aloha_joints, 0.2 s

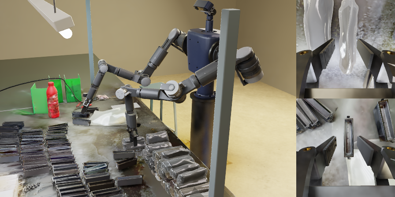R joints -57 82 92 -81 -2 89 25, 690 -417 110, 41 -16 -90, -50 -87 -7, 43. L joints -147 -107 -35 36 -38 -91 -50, 472 10 38, -7 5 -100, -9 99 5, 46. Camera 984 1681 956, -32 -88 -34, -94 34 0
[-2.566, -1.869, -0.611, 0.631, -0.657, -1.594, -0.867, 0.62, -0.993, 1.423, 1.611, -1.408, -0.027, 1.558, 0.438, 0.57]

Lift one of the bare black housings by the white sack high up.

[-2.566, -1.866, -0.610, 0.631, -0.657, -1.595, -0.866, 0.63, -0.991, 1.419, 1.612, -1.407, -0.019, 1.557, 0.437, 0.57]
